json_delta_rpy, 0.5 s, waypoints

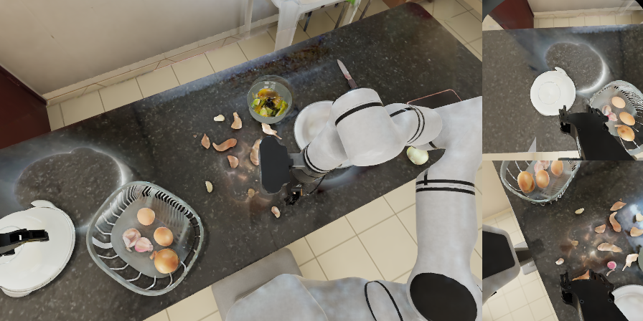R 265 -155 70, 4 9 -100, 92 -39 0, 60. L 376 403 143, 8 4 -100, -3 -100 -4, 61. Camera 180 11 645, 32 -15 -93, -43 -90 0

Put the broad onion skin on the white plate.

{"right": {"position": {"x": -4.0, "y": -52.0, "z": -15.2}, "rotation": {"roll": -0.5, "pitch": 0.5, "yaw": -0.9}, "grip": 0.98}, "left": {"position": {"x": -0.4, "y": -0.1, "z": 0.5}, "rotation": {"roll": 0.0, "pitch": 0.0, "yaw": -0.1}, "grip": 1.00}}
